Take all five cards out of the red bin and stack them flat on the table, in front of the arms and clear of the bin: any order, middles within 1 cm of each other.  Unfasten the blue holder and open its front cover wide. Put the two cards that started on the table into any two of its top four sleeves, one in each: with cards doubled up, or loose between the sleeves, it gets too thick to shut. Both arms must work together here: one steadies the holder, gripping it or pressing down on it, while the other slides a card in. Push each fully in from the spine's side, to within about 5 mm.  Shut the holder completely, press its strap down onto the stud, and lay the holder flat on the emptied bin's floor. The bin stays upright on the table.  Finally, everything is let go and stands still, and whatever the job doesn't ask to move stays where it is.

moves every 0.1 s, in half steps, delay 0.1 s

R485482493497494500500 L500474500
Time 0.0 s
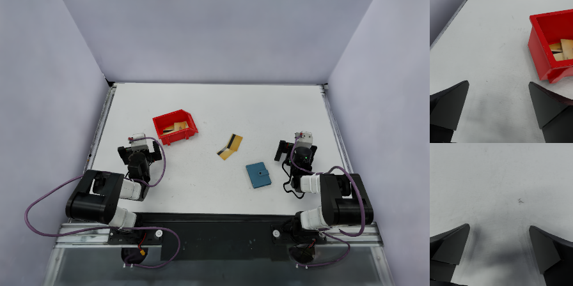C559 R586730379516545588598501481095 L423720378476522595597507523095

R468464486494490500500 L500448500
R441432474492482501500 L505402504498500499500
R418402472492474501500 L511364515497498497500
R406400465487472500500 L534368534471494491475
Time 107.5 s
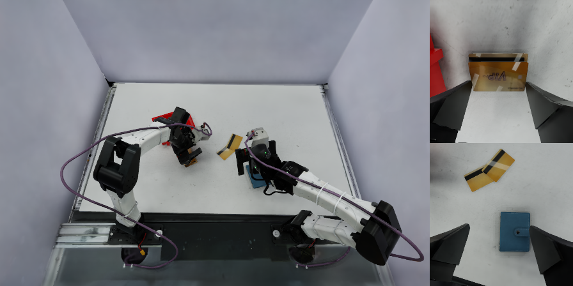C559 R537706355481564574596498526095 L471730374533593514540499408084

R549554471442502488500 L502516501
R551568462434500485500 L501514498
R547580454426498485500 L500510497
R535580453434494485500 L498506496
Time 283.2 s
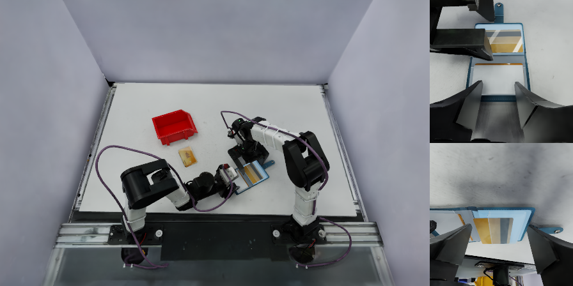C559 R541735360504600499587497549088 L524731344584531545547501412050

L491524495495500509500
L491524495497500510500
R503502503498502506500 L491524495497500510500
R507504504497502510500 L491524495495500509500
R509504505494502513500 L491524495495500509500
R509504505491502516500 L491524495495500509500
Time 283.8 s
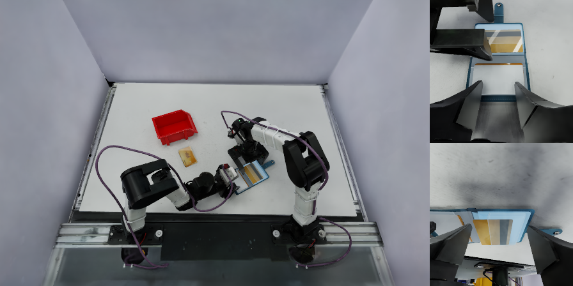C559 R541735360504600499587497550088 L524731344584531545547501412050

R508502506492500519500 L491524495495500509500
R506504505490500521500 L491524495495500509500
R506504505493500518500 L491524495495500509500
R506506505495500512500 L491524495495500509500
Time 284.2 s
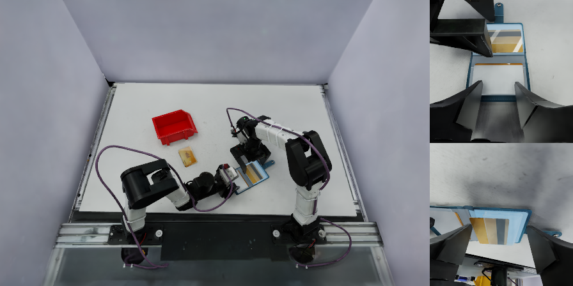C559 R542735360497600496587505549087 L524731344584531545547501412050

R505508504494498510486 L491524495495500509500
R505510504494498510486 L491524495495500509500
R505510504495500509484 L491524495495500509500
R500506500496500507494 L491524495495500509500
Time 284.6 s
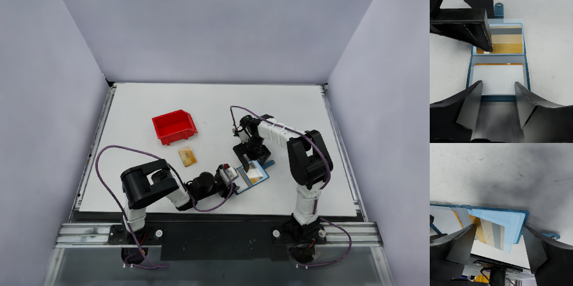C559 R543735361493600494587509549073 L524731344584531545547501412050

R499506502498500506492 L491524495495500509500
R497506500496500505494 L491524495495500509500
R497508500496500505495 L491524495495500509500
R500508500 L491524495495500509500
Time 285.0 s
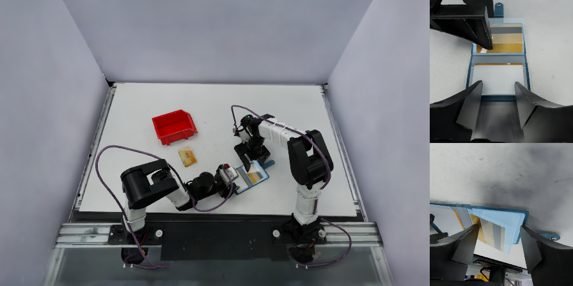C559 R543735361492599494587510549066 L524731344584531545547501412050

R500508500 L491524495495500509500
R500508500 L491524495495500509500
R500508500 L491524495495500509500
R500508500 L491524495495500509500
R500508500 L491524495495500509500
R500508500 L491524495495500509500
R500492500 L491524495495500509500
R499476502 L491524495495500509500
R499460502 L490524494495500509500
R497444503 L491524495495500509500
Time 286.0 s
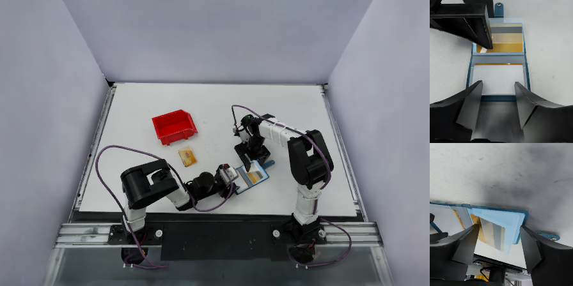C559 R543735361492599493586511549065 L524731344584531545547501412050

R497450503 L491524495495500509500
R497460500 L491524495495500509500
R494470492505502497506 L491524495495500509500
R486474488510502488506 L491524495495500509500
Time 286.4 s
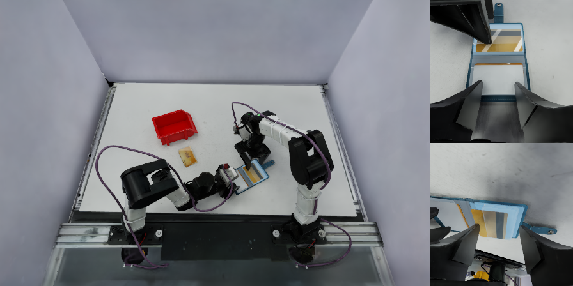C559 R543732361492599492586511549065 L524731344584531545547501412050

R482478484517502480505 L491524495495500509500
R478478479519502477500 L490524494495500509500
R483480477521506476500 L491524495495500509500
R487478484524508475500 L491524495495500509500
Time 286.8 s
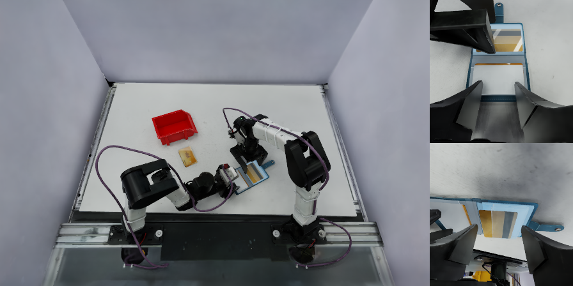C559 R540733358502600495585501552070 L524731344584531545547501412050

R494476495521510481500 L491524495495500509500
R499474502519510490500 L491524495495500509500
R503474505514510496500 L491524495495500509500
R505474507511510499500 L491524495495500509500
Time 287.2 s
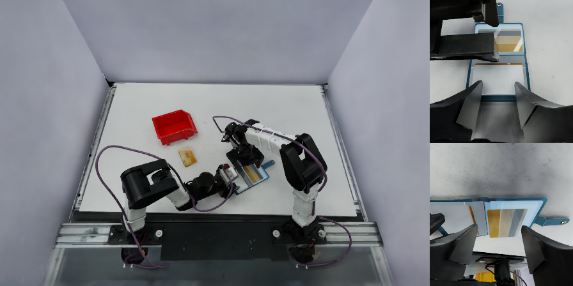C559 R539733355512599500585490552070 L524731344584531545547501412050

R500472506512508502500 L491524495495500509500
R500472506510506503500 L491524495495500509500
R499476504509504502500 L491524495495500509500
R499484502 L491524495495500509500
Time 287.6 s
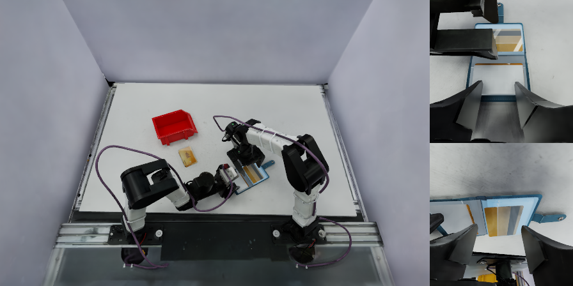C559 R539731356512599503586488550070 L524731344584531545547501412050

R501496498 L491524495495500509500
L491524495495500509500
R500502497 L491524495495500509500
R500502497 L490524494495500509500
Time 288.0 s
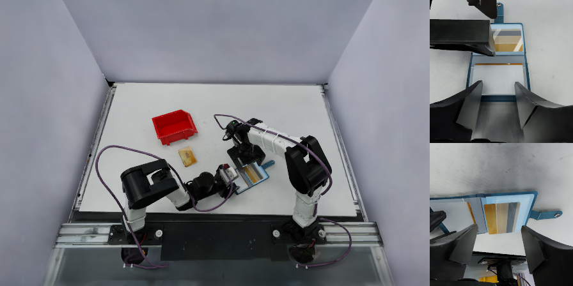C559 R539730357511599506587488548070 L524731344584531545547501412050

R500502497 L491524495495498509500
L491524495495500509500
L491524495495500509500
L491524495495500509500
L491524495495500509500
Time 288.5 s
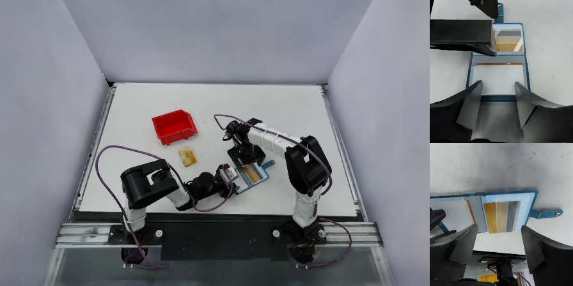C559 R539729356512599505587488548070 L524731344584531545547501412050

L491524495495500509500
L491524495495500509500
R500508500 L491524495495500509500
R502516501 L491524495495500509500
R503522500499500502500 L491524495495500509500
R506528500 L491524495495500509500
R507532498 L491524495495500509500
R508534499 L491524495495500509500
R506528502 L491524495495500509500
R506524502 L491524495495500509500
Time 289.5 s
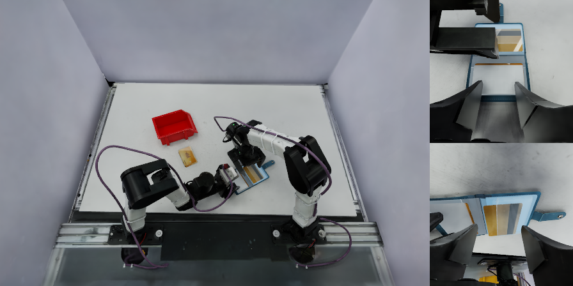C559 R540732356512599505587487549070 L524731344584531545547501412050

R504518501 L491524495495498509500
R506516500 L491524495495500509500
R507516498 L491524495495500509500
R507516498 L491524495495500509500
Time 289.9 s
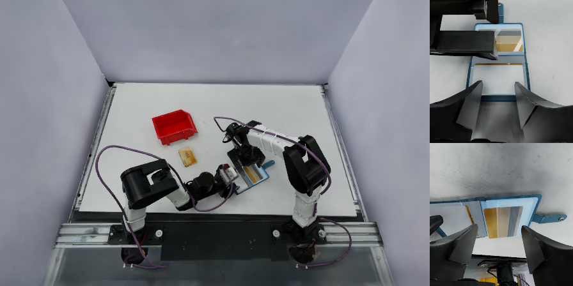C559 R539733356511599505587488549070 L524731344584531545547501412050

R504512498 L490524494495500509500
R503508500 L491524495495498509500
L491524495495500509500
L491524495495500509500
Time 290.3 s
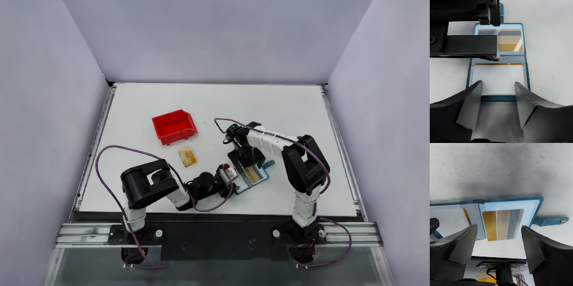C559 R540734356512599504586488549070 L524731344584531545547501412050

L491524495495500509500
L491524495495498509500
L491524495495498509500
L491524495495500509500
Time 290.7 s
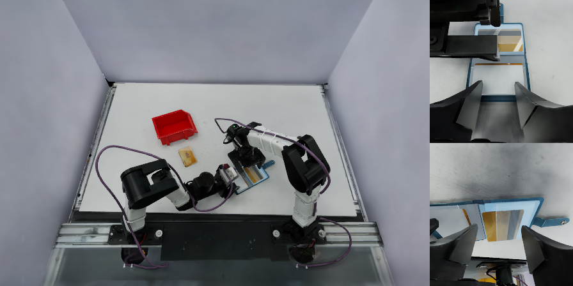C559 R540735356511599504586488549070 L524731344584531545547501412050

R506498502 L491524495497500510500
R510498506 L491524495497500510500
R516498509 L491524495495500509500
R518498510 L491524495495498509500
R516498509 L491524495495500509500
R516498509 L491524495495500509500
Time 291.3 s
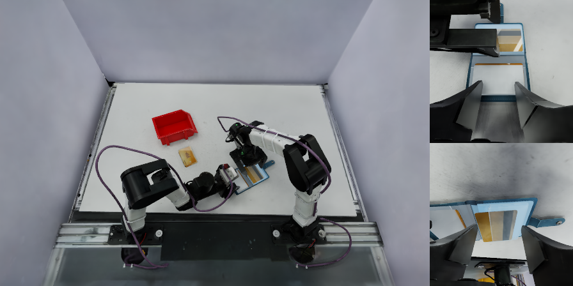C559 R542735357511599503587488549070 L524731344584531545547501412050

R516498509 L491524495495500509500
R519496511 L491524495495500509500
R515496510 L491524495495500509500
R511494509 L491524495495500509500
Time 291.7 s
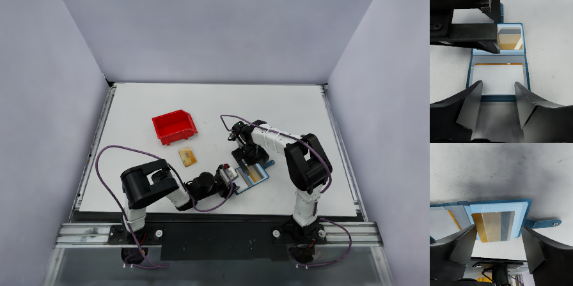C559 R544735358510599502587490549070 L524731344584531545547501412050

R508494506 L491524495495500509500
R508494506 L491524495495498509500
R508494506 L491524495495500509500
R508494506 L491524495495500509500
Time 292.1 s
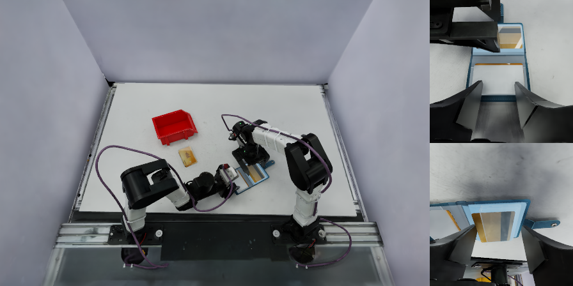C559 R544735358510599502587490549070 L524731344584531545547501412050

R506494505 L491524495495500509500
R506494505 L491524495495498509500
R506494505 L491524495495500509500
R506494505 L491524495495500509500
R506494505 L491524495495500509500
R505494504 L491524495495500509500
R505494504 L491524495495500509500
R505496504 L491524495495498509500
R503496503 L491524495495500509500
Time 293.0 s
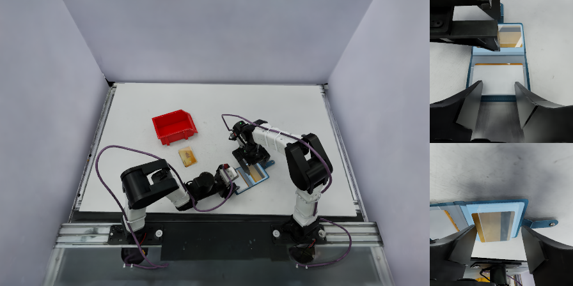C559 R545735358511599503586489549070 L524731344584531545547501412050

R500496503 L491524495495500509500
L491524495495500509500
L491524495495500509500
L491524495495500509500
L491524495495500509500
L491524495495500509500
L491524495495500509500
L491524495495500509500
L491524495495500509500
L491524495495498509500
L490524494494500510500
L491524495495500509500
R498500506499500504510 L491524495495500509500
R497500510498502506510 L491524495495500509500
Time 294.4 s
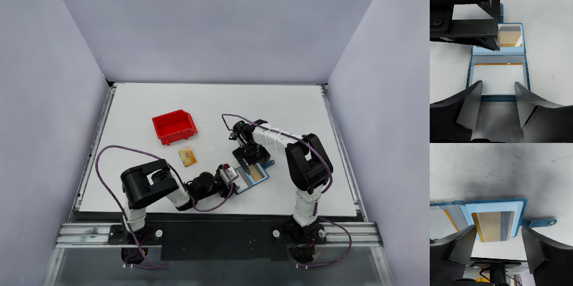C559 R545734358511599503586489549072 L524731344584531545547501412050

R493500515495502509507 L491524495495500509500
R486500517494500510500 L491524495494500510500
R482502521494500513500 L491524495495498509500
R484504525494502513500 L490524494494500510500
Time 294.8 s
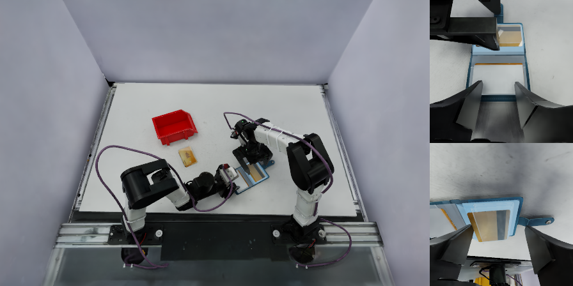C559 R546733359510599503587490548081 L524731344584531545547501412050

R484512518491502516500 L490524494494500510500
R484520515490500518500 L491524495495500509500
R487528510487498518500 L491524495495500509500
R484528510487498521500 L491524495495500509500
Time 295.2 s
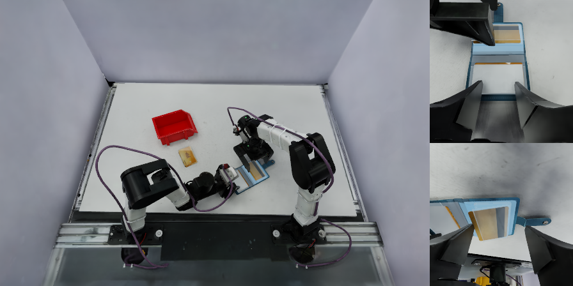C559 R546732361504600501588496547081 L524731344584531545547501412050

R484530510487498521500 L491524495495500509500
R484532510486498522500 L491524495495500509500
R484532510489498517500 L491524495495500509500
R484530510491496513500 L491524495495500509500
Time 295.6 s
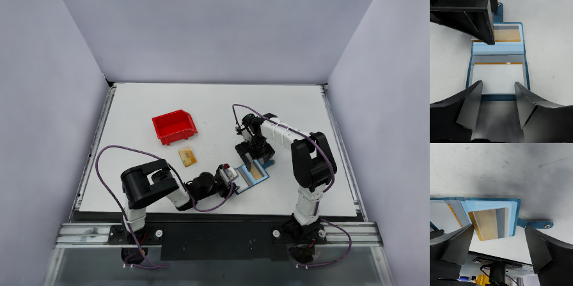C559 R546732361496600497588505546081 L524731344584531545547501412050

R484528510494496508500 L491524495495500509500
R484526510495496506500 L491524495495500509500
R484526510495498506500 L491524495495500509500
R484526510495498506500 L491524495495500509500
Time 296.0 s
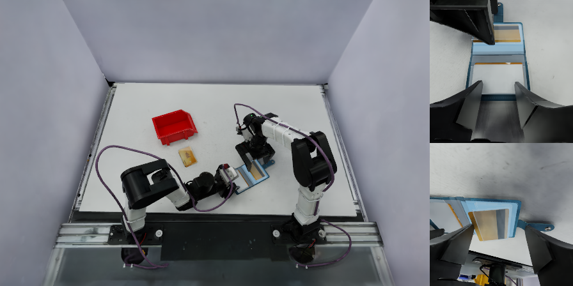C559 R546733361495600495588507547081 L524731344584531545547501412050

R485524508495498506500 L491524495495500509500
R485520508499500507500 L491524495495500509500
R485520508499500507500 L491524495495500509500
R485520508499500507500 L491524495495500509500
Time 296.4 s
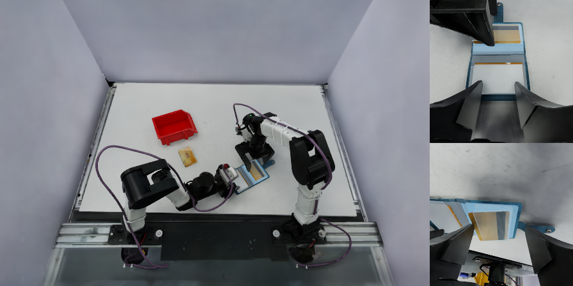C559 R546733361495600493588507547081 L524731344584531545547501412050

R485512508500498506500 L491524495495500509500
R486506507503498503500 L491524495495500509500
R486498507503498500500 L491524495495500509500
R486492507504498498500 L491524495495500509500
R485492508 L491524495495500509500
R485494511 L491524495495500509500
R487498512 L491524495495500509500
R485502511 L491524495495500509500
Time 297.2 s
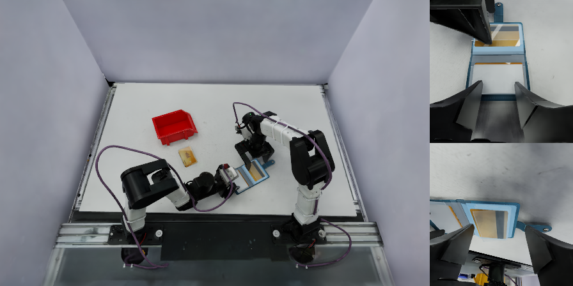C559 R545732363496600496588505548081 L524731344584531545547501412050

R483506499 L491524495495500509500
R483508489492498503500 L491524495495500509500
R482508484492498503500 L491524495495500509500
R483506483492498503500 L491524495495500509500
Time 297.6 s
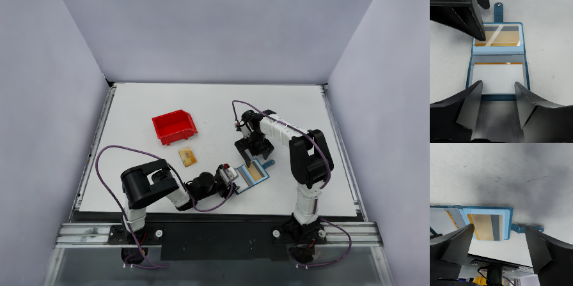C559 R546732366498600499588502548081 L524731344584531545547501412050

R483506483492500503500 L491524495495500509500
R482506484493500505500 L491524495495500509500
R482504484493500505500 L491524495495500509500
R483502486493500505500 L491524495495500509500
R486502488495500503500 L491524495495500509500
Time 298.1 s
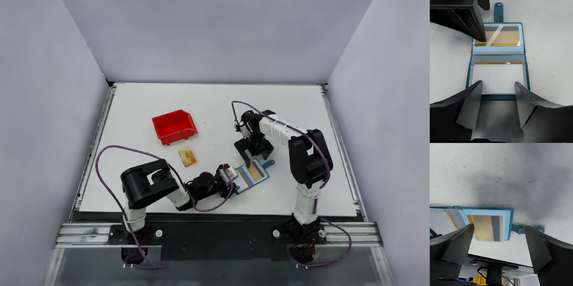C559 R545732365498600498587503548081 L524731344584531545547501412050

R491500492 L491524495495500509500
R495500496 L491524495495500509500
L491524495495500509500
L491524495495500509500
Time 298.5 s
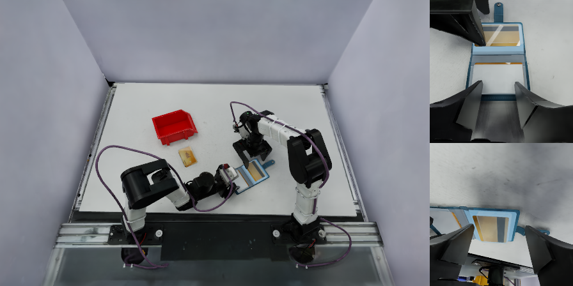C559 R544733365496600497587505548081 L524731344584531545547501412050

L491524495495500509500
L491524495495500509500
L491524495495500509500
R501502496499500502500 L491524495495500509500
R501506493 L491524495495500509500
R501512493497498503500 L491524495495500509500
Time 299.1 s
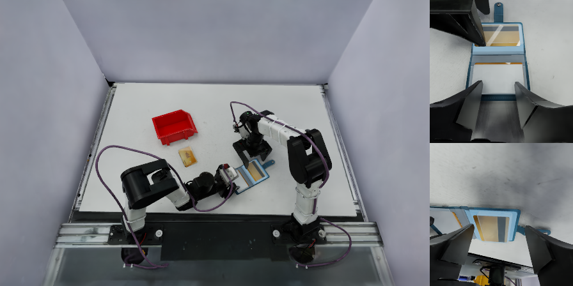C559 R543733364496600496588505548081 L524731344584531545547501412050

R502516491498498506500 L491524495495500509500
R502522491496498505500 L491524495495500509500
R505526491496498505500 L491524495495500509500
R508522494 L491524495495500509500
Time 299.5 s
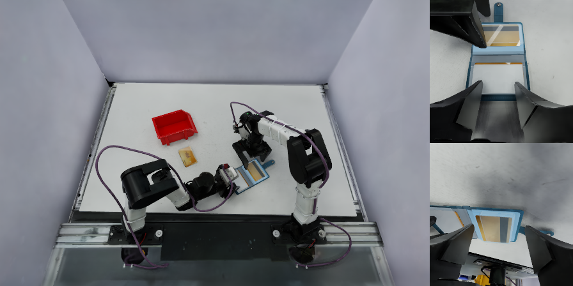C559 R543733364494600495588507548081 L524731344584531545547501412050

R508520494 L491524495495500509500
R508518494 L491524495495500509500
R508518494 L491524495495500509500
R511518493 L491524495495500509500
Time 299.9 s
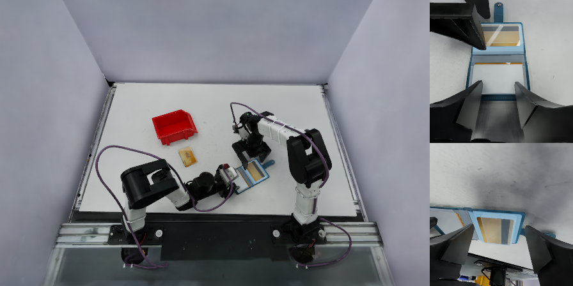C559 R542734364493600495587508548081 L524731344584531545547501412050

R511516493 L491524495495500509500
R508514494497498500492 L491524495495500509500
R506508500500498500492 L491524495495500509500
R504504501500500500490 L491524495495500509500
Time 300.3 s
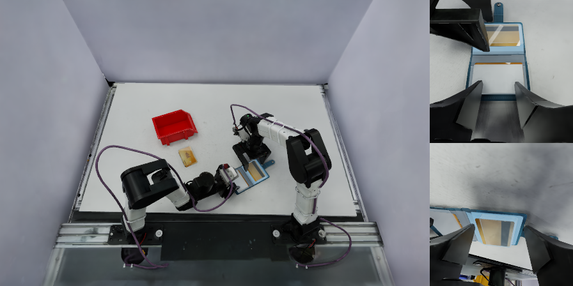C559 R543736362493600494587509549076 L524731344584531545547501412050

R502502501500500500495 L491524495495500509500
R502502501500500500493 L491524495495500509500
R502502501500500500495 L491524495495500509500
R502502501500500500495 L491524495495500509500
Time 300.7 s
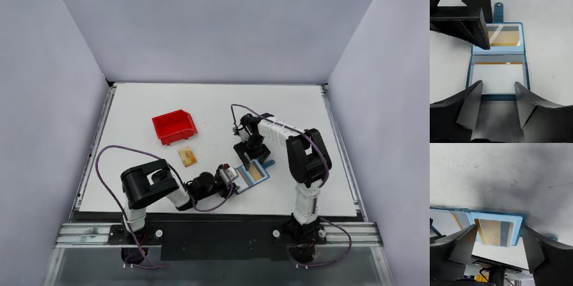C559 R543736362493600494587509549070 L524731344584531545547501412050

R502502501500500500495 L491524495495500509500
R502502501500500500505 L491524495495500509500
L491524495495500509500
L491524495495500509500
L491524495495500509500
L491524495495500509500
L491524495495500509500
L491508495495500509500
L490492494495500509500
L490476494495500509500
L491462495495500509500
L497466497
